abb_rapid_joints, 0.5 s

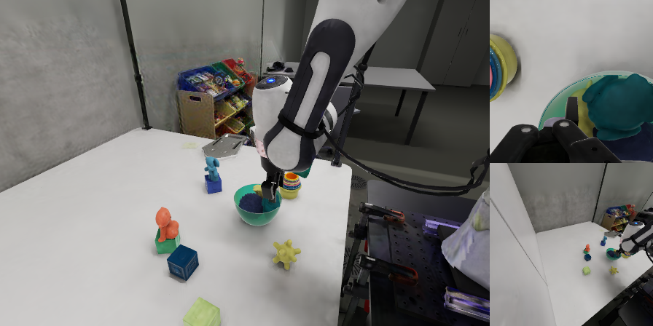R joints 34 30 -36 -142 15 165 -9, 455 -103 128, -3 -24 -97, 6 97 -24, 63. Camera 318 479 571, 33 -80 -50, -93 -38 0
MoveAbsJ [34.3,30.3,-36.5,-141.7,14.7,164.5,-8.6], vmax, fine, tool0;
g_MoveTo 62.6;

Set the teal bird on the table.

MoveAbsJ [32.9,32.8,-34.4,-138.7,15.5,165.8,-9.2], vmax, fine, tool0;
g_MoveTo 62.9;
